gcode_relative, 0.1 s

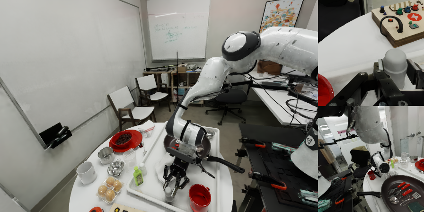R 528 133 69, 29 80 -53, 94 -35 -2, 39. Camera 418 462 681, 30 -84 -45, -95 -30 -9

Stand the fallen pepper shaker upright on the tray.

G91 G1 X0.0 Y0.0 Z0.0 A0.0 B0.0 C0.0 S0.1
